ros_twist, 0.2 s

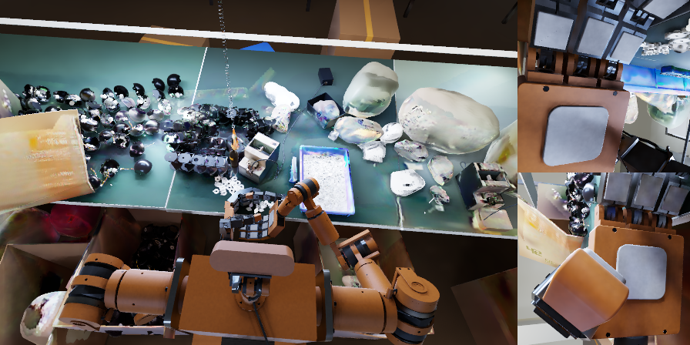R 422 55 108, 17 94 30, 76 -32 57, 114, tips -130 -32 146, -226 -161 107, -204 -194 104, -175 -220 94. L 391 4 114, -6 -99 15, 64 -15 -75, 111, tips -132 43 140, -204 168 110, -179 197 109, -150 222 99. Camera -100 -12 1269, 52 2 -86, 8 -100 2

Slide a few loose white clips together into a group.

right_twist: {linear: {x: 0.000, y: 0.000, z: 0.000}, angular: {x: 0.00, y: 0.00, z: 0.00}}
right_gripper: {position: 0.114}
right_thumb: {thumb_x: 0.000, thumb_y: 0.000, thumb_z: 0.000}
right_index: {index_x: 0.000, index_y: 0.000, index_z: 0.000}
right_middle: {middle_x: 0.000, middle_y: 0.000, middle_z: 0.000}
right_ring: {ring_x: 0.000, ring_y: 0.000, ring_z: 0.000}
left_twist: {linear: {x: -0.005, y: 0.004, z: -0.001}, angular: {x: 0.01, y: 0.00, z: -0.05}}
left_gripper: {position: 0.111}
left_thumb: {thumb_x: 0.000, thumb_y: 0.000, thumb_z: 0.000}
left_index: {index_x: 0.000, index_y: 0.000, index_z: 0.000}
left_middle: {middle_x: 0.000, middle_y: 0.000, middle_z: 0.000}
left_ring: {ring_x: 0.000, ring_y: 0.000, ring_z: 0.000}
